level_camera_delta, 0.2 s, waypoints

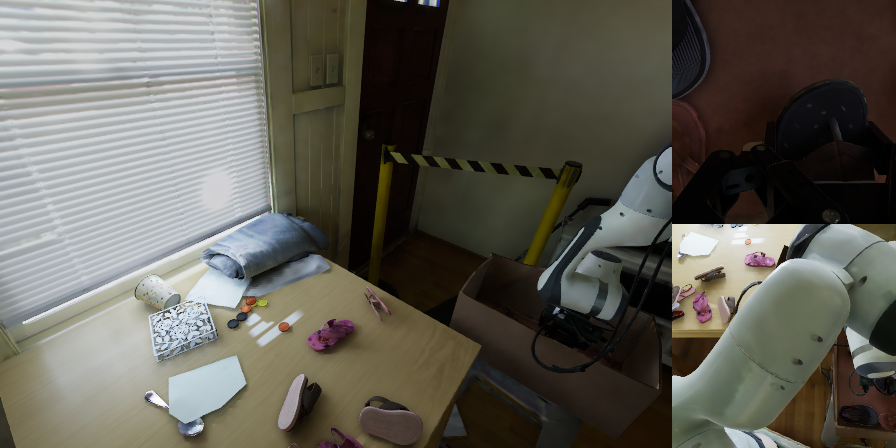R 717 831 677, 0 100 -1, -68 1 73, 65. Camera 754, 2 52 85, 100 -3 0

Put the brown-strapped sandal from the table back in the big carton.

R503530507501499499459
